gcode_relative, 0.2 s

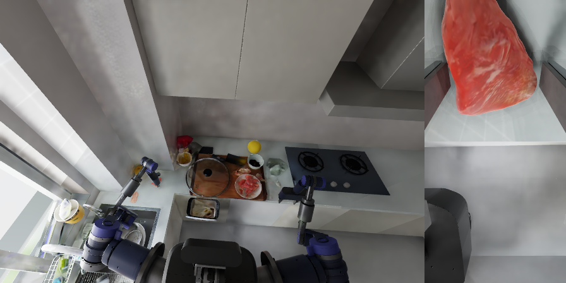R 416 -480 126, 0 0 -100, 0 -100 0, 90. L 536 478 22, 0 -1 -100, -69 -72 0, 59. Camera -87 -4 1311, 64 4 -77, 7 -100 1

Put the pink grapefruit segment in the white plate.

T2 G91 G1 X1.3 Y0.2 Z1.0 A0.0 B-0.2 C0.0 S54.6
